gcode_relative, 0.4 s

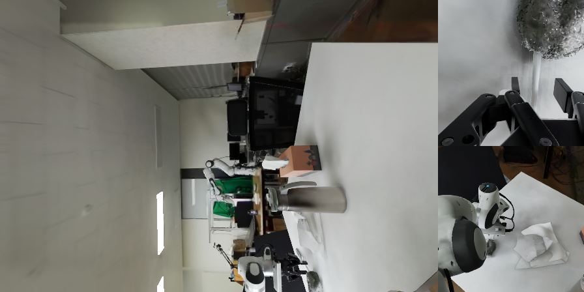R 503 455 28, 0 -1 -100, -60 80 0, 41. Camera 95 -612 385, 82 57 8, 5 7 -100

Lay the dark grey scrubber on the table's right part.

G91 G1 X-0.3 Y-0.1 Z-10.7 A0.0 B0.0 C0.0 S37.1
